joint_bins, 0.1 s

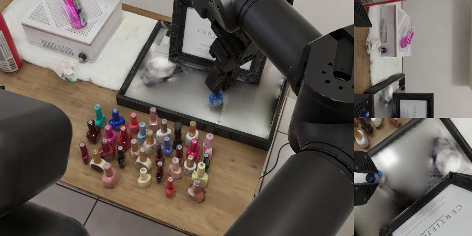R joints -92 -25 94 -67 -72 72 21, 577 -135 108, 11 13 -99, 77 -64 0, 17. L joints 46 12 10 -143 14 16 -4, 382 240 144, 96 -13 -25, -13 -99 0, 108. Camera -41 -225 871, 54 17 -83, 32 -95 2

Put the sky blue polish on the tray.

129 128 129 129 129 127 128 2 128 128 128 128 128 128 128 255
